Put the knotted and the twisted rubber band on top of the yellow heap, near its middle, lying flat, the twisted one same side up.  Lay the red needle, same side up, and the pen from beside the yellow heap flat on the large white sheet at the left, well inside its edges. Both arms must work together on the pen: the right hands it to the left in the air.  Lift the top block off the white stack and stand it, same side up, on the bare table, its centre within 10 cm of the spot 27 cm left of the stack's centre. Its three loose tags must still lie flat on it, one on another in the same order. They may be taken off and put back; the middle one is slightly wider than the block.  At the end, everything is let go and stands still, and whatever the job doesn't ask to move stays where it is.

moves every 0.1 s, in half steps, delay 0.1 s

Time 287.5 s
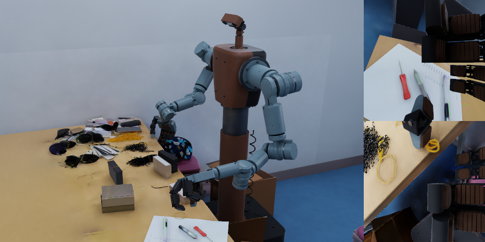C520 R464728786451564441450424459062e526662787 L508697555513590458431478431047e601677634

R491498495
R493494495
R497488497
R501488496499488497496
R503490497498476495500
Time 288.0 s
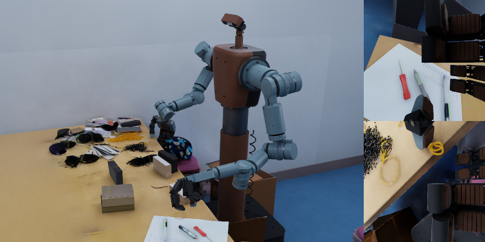C520 R463726785455565438450425457059e526662787 L508697555513590458431478431047e601677634

R506492500498472493491
R506494500498468493494
R504496501499474496493
R504498501499480496494
R504498499499480496500e502514518
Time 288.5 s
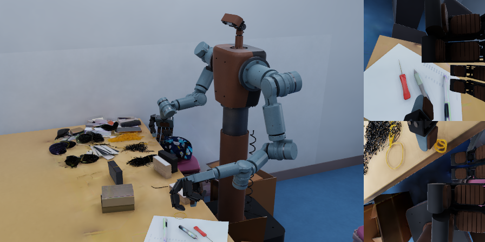C520 R465725785478566428458427446040e529665790 L508697555513590458431478431047e601677634

R502498501499486497500e498512516
R499500502499482496492
R503500499500476494492
R503500499501480496500
R501500498499478497494
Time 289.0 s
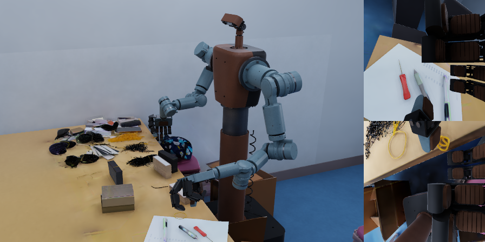C520 R465725784495567426466429439032e529667794 L508697555513590458431478431047e601677634

R503500497499474496493
R503500499501480496500
R500500500501492498500
hold
hold
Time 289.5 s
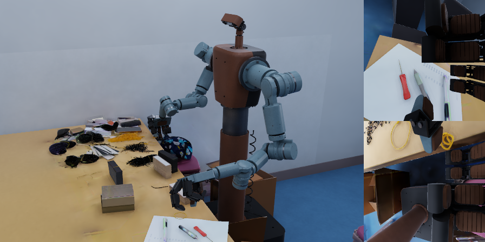C520 R466725784507567426473430434024e530668795 L508697555513590458431478431047e601677634

hold
R498502499
R496502501
R496502501
R496502501
R496502501
R496502501
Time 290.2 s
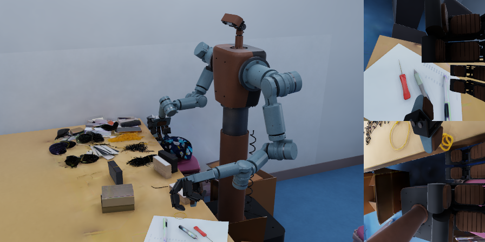C520 R465725784508567426473430434024e529668796 L508697555513590458431478431047e601677634

R495502502
R495504502
R496504501500500500488
R496502501500500500488
hold
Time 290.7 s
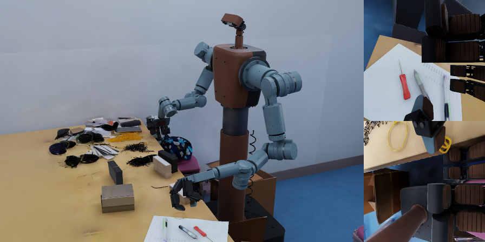C520 R464726784508567426474430434010e529668796 L508697555513590458431478431047e601677634

hold
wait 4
R500500500500500500495
R500500500500500500495
R500500500500500500495
hold
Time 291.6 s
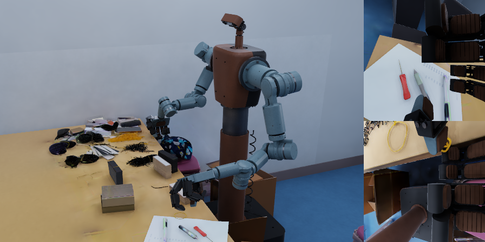C520 R464726784508567426474430434002e528668796 L508697555513590458431478431047e601677634

hold
hold
hold
R500500500500500500506
hold
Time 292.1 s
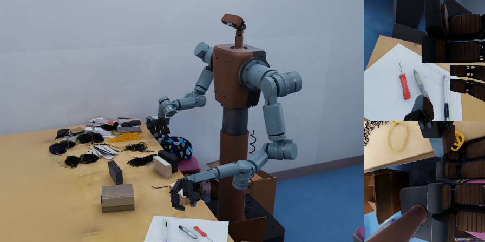C520 R464726784508567426474430434000e528668796 L508697555513590458431478431047e601677634

hold
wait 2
R503500497500500500490
R505500491
R506500489
R506500489
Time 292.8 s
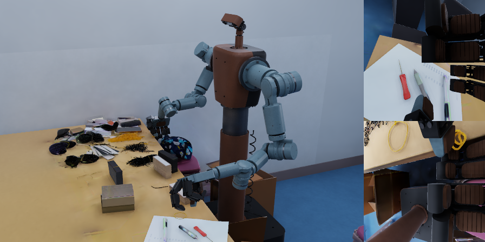C520 R464726783508567426473430434000e529668796 L508697555513590458431478431047e601677634

R506498496490500498518
R506494502480500497518
R503496510478502496523
R500496511480502497514
R498496510482502498506
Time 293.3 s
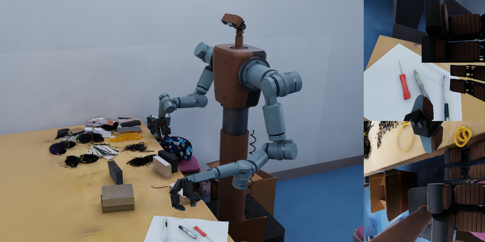C520 R465725783509554417472421445027e530670798 L508697555513590458431478431047e601677634

R500498506490502498500
R498500506492500497500
R498500506489500496500
R495500507488502498500
R496500505490500498500e505496493
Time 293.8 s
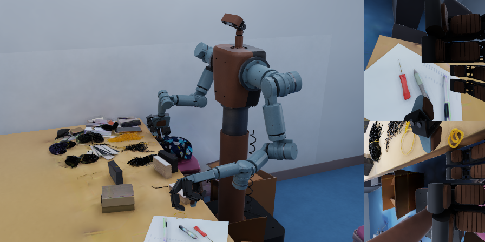C520 R465724785510546412470417454027e530670800 L508697555513590458431478431047e601677634

R498500506492500499500e505494487
R499500504490502498500
R499500504494500498500
R499500504494500498500
R499500504492500497500
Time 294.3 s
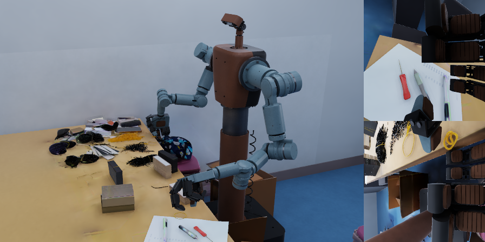C520 R464724786511538408468414461027e530670800 L508697555513590458431478431047e601677634

R498500506492502499500e500492487
R496500505492502499500e500490483
R500500500491500497500
R497500503491500497500
R496500505490502498500
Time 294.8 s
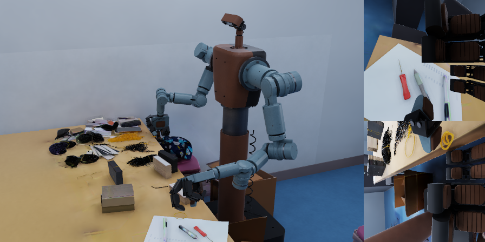C520 R464725787512531406467412467027e530669798 L508697555513590458431478431047e601677634

R499500504494500500500e498492487
Re500492483
R501500496
hold
hold
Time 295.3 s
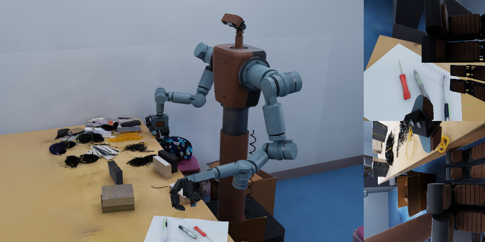C520 R463724788511527404466411471027e529668797 L508697555513590458431478431047e601677634

hold
hold
R499500502512502502500
R499502502523502506500
R501502498516498504500
R502502501514498503500
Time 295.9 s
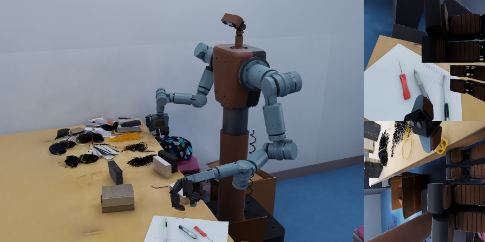C520 R463724788510537408468413461027e531668796 L508697555513590458431478431047e601677634

R499502504521502506500
R502502501516500504500
R502502501516498504500
R501502504523500506500
R500502500515500505500
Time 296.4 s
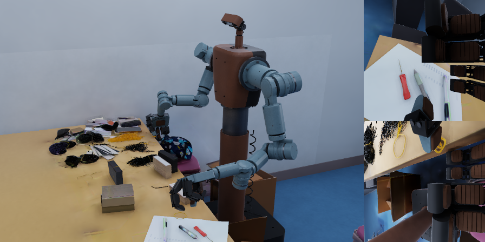C520 R463725789506554416472421446027e533667794 L508697555513590458431478431047e601677634

R500502500516500504496
R501502503523500506500
R502502501516498504500
hold
hold
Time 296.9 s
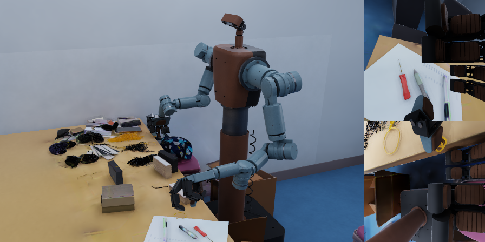C520 R463726789504564424475427437025e534667793 L508697555513590458431478431047e601677634

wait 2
R498500499
R496500499
hold
R496502499500500500496
R495502496
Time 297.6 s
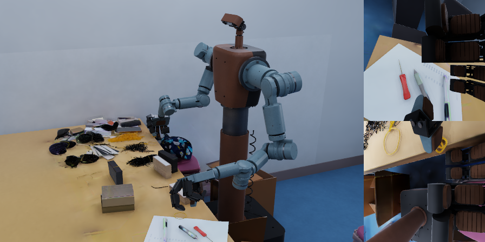C520 R463726789505565424475427436021e533667793 L508697555513590458431478431047e601677634

R498502499500500500495
hold
hold
hold
hold
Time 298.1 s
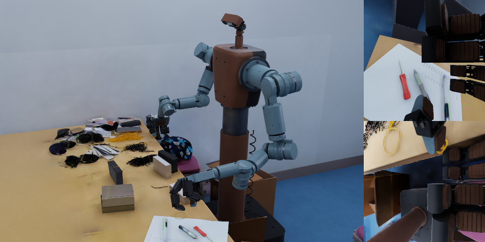C520 R462726789505565424475427436014e533667793 L508697555513590458431478431047e601677634

hold
hold
hold
R498500499
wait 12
R500500500500500500494
R500500500500500500494
hold
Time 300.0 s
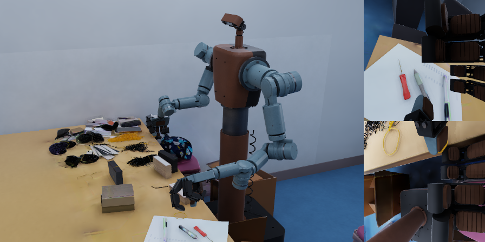C520 R462726789505565424475427436006e533667793 L508697555513590458431478431047e601677634

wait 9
R500498500
R500496500
R500494500
R500492500
R498496499
R500500500
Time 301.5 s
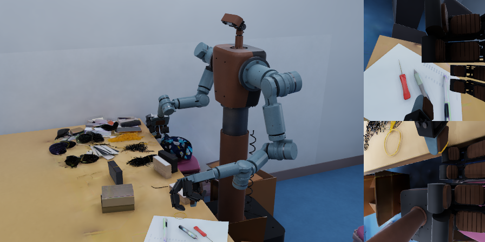C520 R462725789505565424475427436006e532666792 L508697555513590458431478431047e601677634

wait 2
R498470499504498501500
R496440499506496502500
R479440494512486502500
R465448492518478504500
R466464494514480503500
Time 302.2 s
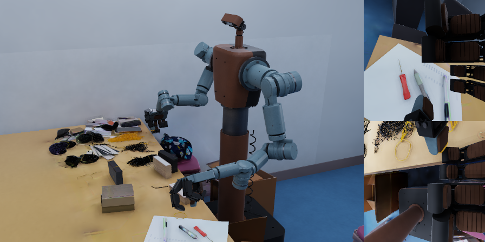C520 R459715789509570429480431430006e530665791 L508697555513590458431478431047e601677634

R474480497510484502500
R475486499509488503500
R475488499509488503500
R483492500508490501500
R480496501506490502500
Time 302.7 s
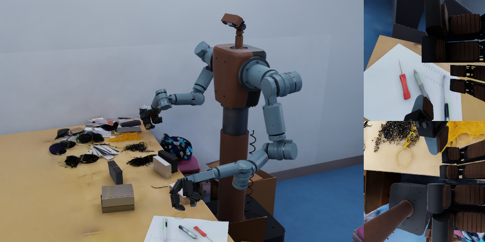C520 R452710788518577439492439421006e525664790 L508697555513590458431478431047e601677634

R474500501508486503500
R473500503509484503500
R473500503508484503500
R480500501506490502500
R480500503506490502500
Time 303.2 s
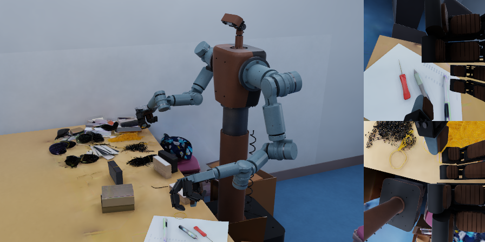C520 R446709788523581447504444417006e522664792 L508697555513590458431478431047e601677634

R475502504508486503500
R473502503508486503500
R473502503508486503500
R480500503506490502500
R480502501506490502500
